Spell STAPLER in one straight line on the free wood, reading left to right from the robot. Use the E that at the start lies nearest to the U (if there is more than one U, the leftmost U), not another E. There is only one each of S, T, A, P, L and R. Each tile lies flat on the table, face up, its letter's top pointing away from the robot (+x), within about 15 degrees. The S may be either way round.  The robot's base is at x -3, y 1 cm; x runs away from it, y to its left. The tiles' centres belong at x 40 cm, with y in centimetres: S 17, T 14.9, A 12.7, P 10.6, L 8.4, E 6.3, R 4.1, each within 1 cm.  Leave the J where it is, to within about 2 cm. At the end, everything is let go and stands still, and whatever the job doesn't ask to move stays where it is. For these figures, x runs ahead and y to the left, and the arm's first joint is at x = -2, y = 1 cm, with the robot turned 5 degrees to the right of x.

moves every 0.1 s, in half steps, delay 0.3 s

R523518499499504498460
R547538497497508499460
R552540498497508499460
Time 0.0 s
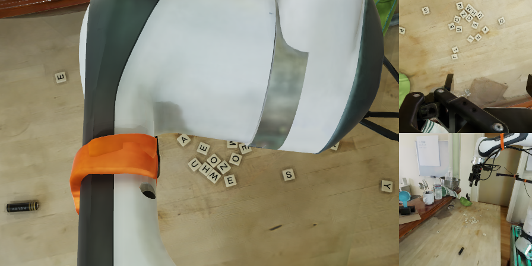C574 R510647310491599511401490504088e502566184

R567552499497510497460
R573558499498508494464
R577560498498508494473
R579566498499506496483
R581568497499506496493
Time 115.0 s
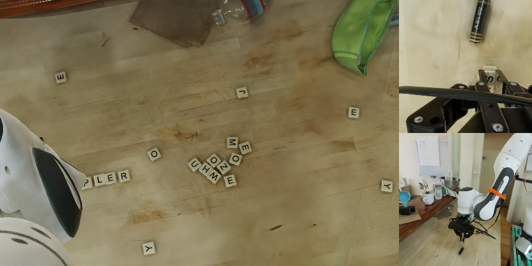C574 R437719288499600502474497597017e482571217

R484508490494506496490
R494514489494508496490
R499514490494506496490
R502516493495506497490
R503516495495506497490
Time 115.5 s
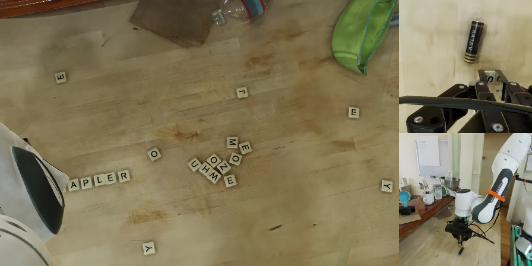C574 R433720288499600502475498597017e480572219

R501512497497506499490
R502510499
R503510501
R503506501
R503504501
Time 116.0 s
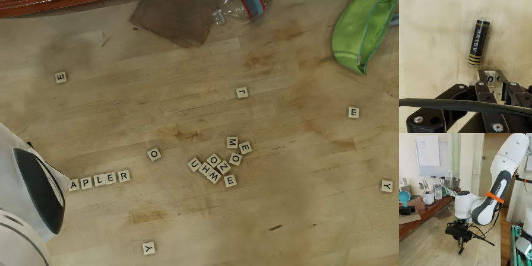C574 R433723287500600500475500597017e479573220

hold
hold
hold
R501500502498504501523
R501500502498504501523
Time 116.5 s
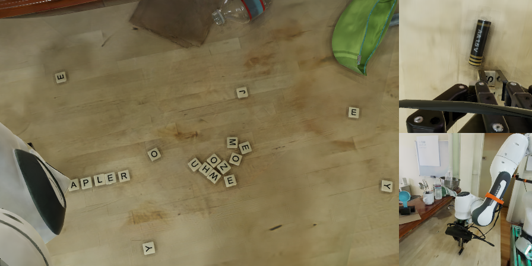C574 R433723287500600500475500597017e478573221

R501500502500502500523
R500500500499500498515
R500500500499500498506
hold
hold
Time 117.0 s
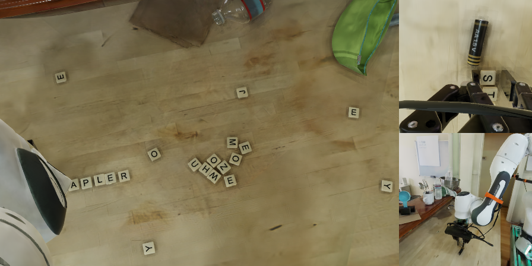C574 R434723287500600500477500597040e478573221

hold
hold
hold
hold
hold
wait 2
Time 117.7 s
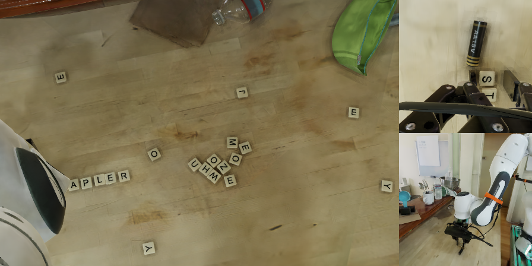C574 R433723287500600500478500597040e478573221

R502484499
R502468499
R499444498500490500500
R501424497501482502500
R506402498501474502500
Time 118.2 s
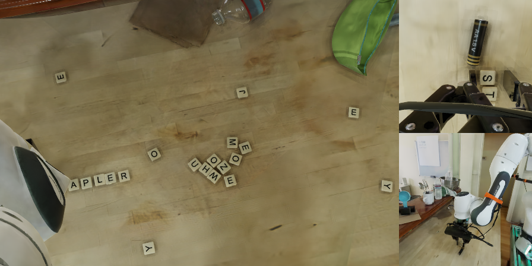C574 R434723287501600499477501597040e479573220

R512388498501468504500
R527376506501466504500
R542370514501466504500
R558370523501464504500
R569374530501464504500
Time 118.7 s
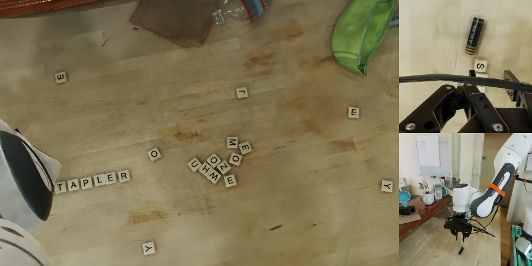C574 R434706289502600499464501593040e486569212

R568394528499464504500
R561414526499464503500
R540446514501472502500
R521472506501480502500
R508490499501486502500
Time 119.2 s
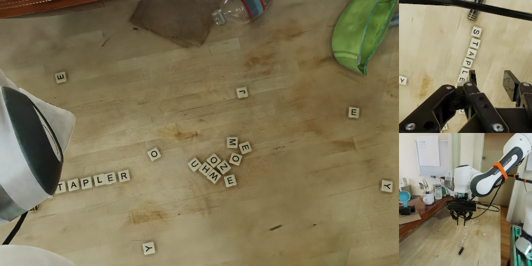C574 R445686295501600499448501586040e495566203

R503498497501490502500
R503498497501492502500
R503498497501492502500
R503498497501494502500
hold
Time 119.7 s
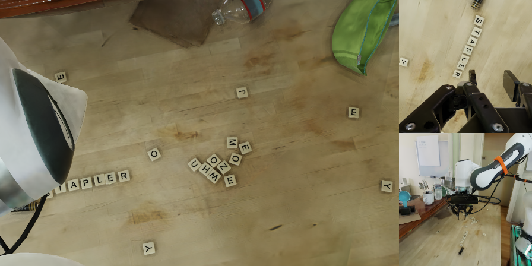C574 R447684295501600500445501583040e498566201

R501498496
R498500494
R496500495
R496500495
R497502497
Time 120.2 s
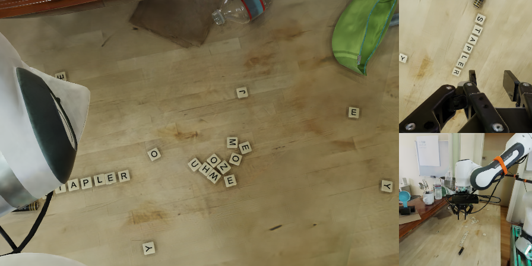C574 R447684296501600500442501581040e498566200

hold
hold
R497500503
R497500503
R497500505
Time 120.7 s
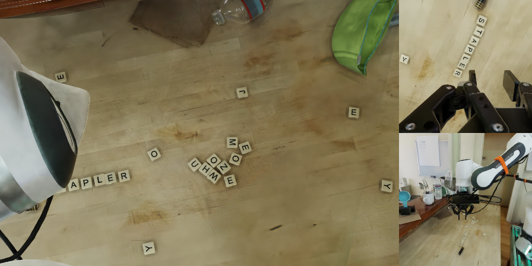C574 R447684295501600500442501582040e498566200

R497500505
R499500504
R499500504
R499500504
hold
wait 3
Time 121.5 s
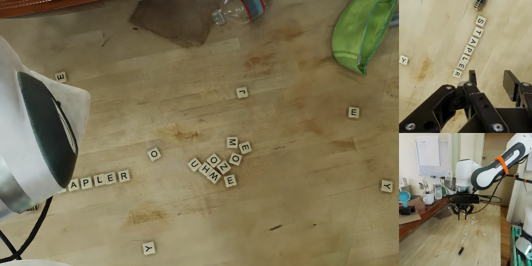C574 R447684295500600500442500582040e498566200

hold
hold
hold
hold
hold
